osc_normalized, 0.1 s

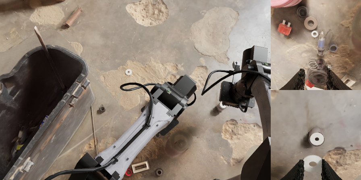R 283 -358 93, 0 0 -100, -41 -91 0, 24. L 264 -105 96, 1 7 -100, -88 -47 -4, 28. Camera 130 -11 877, 31 -6 -95, -20 -98 0

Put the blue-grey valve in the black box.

[0.005, 0.000, -0.024, 0.000, 0.000, 0.000, 0.71, 0.003, -0.010, -0.036, 0.009, 0.007, -0.003, 0.39]
